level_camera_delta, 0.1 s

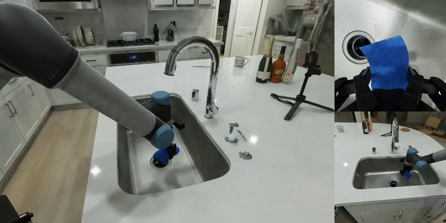R -15 576 644, 5 100 4, 56 0 -83, 60. Camera 487, -1 49 87, 100 2 0

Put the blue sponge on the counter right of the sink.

R510460450500498501460
